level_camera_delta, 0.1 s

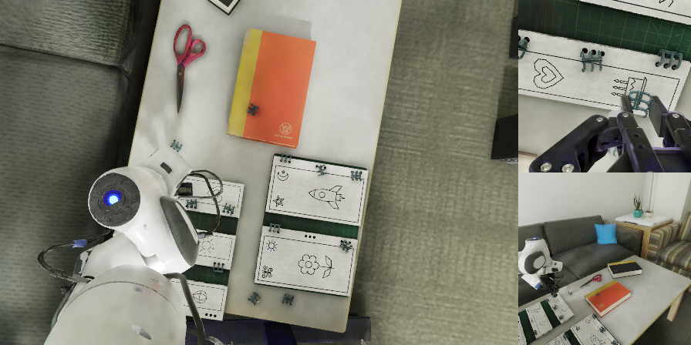R -153 900 5, 3 100 4, -100 3 -2, 23. Camera 965, 5 100 5, 100 -5 0

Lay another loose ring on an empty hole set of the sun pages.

R495499483499495500485
